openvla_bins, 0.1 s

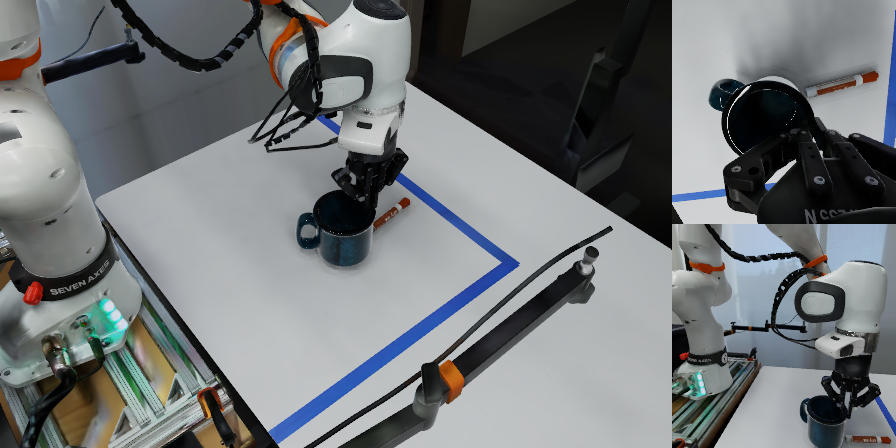R 54 -39 985, 0 68 73, 87 -35 33, 12. Camera 804, 0 -68 -73

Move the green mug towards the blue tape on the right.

131 130 125 129 126 126 0
